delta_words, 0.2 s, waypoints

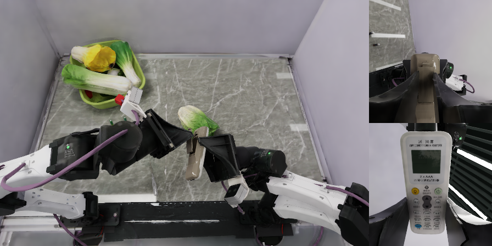R 46 567 266, -84 -46 -29, 51 -85 -11, 49. L 13 543 291, 69 28 67, 46 -88 -10, 22. Camera 961, 2 86 51, 100 -3 0

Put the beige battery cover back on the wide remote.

R right 0 close 43 L right 3 down 3 near 2 tipaway 0 close 6
